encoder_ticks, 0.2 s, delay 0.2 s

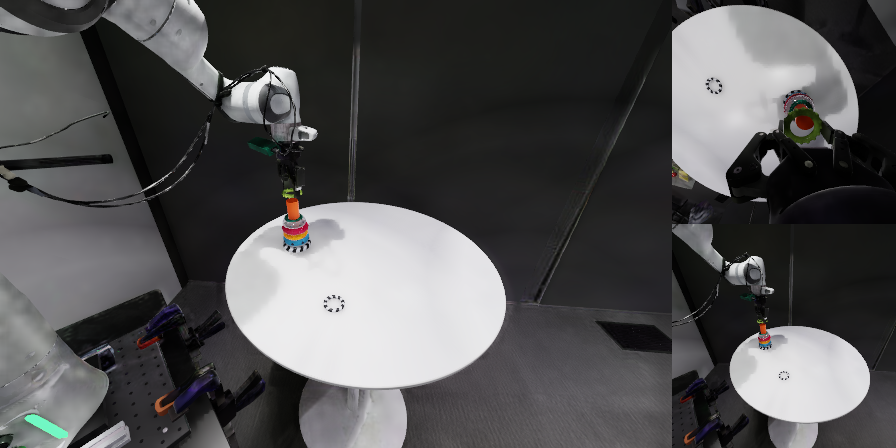R joints 10 22 7 -102 -3 124 25, 619 179 226, -2 -1 -100, 10 100 -1, 66. Camera 198 -488 544, 59 64 -49, 73 -68 0
2166,2303,2122,887,2012,3456,2329,66

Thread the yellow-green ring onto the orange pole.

2171,2318,2127,896,2014,3469,2331,26
